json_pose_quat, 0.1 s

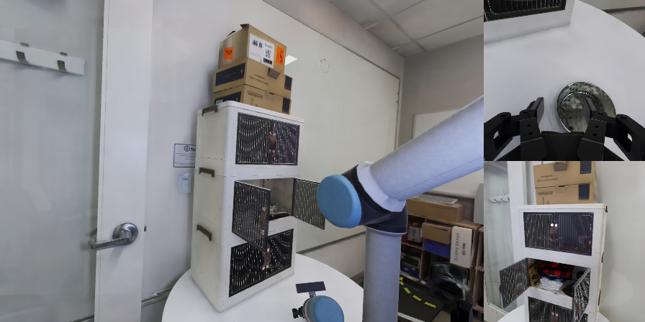R 557 -31 56, 60 -51 -62, -52 -83 18, 50. Camera 92 558 623, 86 -50 -3, -50 -86 5
{"arm": {"position": [0.557, -0.031, 0.056], "rotation": [0.198, 0.875, -0.211, 0.389], "gripper": 0.050}}

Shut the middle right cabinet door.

{"arm": {"position": [0.555, -0.028, 0.073], "rotation": [0.198, 0.873, -0.211, 0.392]}}
